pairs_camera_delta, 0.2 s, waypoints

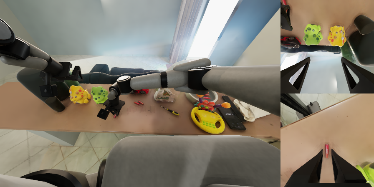R -148 122 538, -6 80 60, -93 -26 26, 24. L -328 -68 426, -2 28 96, -100 2 -3, 90. Base. Camera 491, 0 -69 -73

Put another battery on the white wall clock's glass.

R: position x=+0 y=+3 z=+2 rotation rx=+0.0 ry=-0.1 rz=+0.2 grip=-24 | L: grip=+1
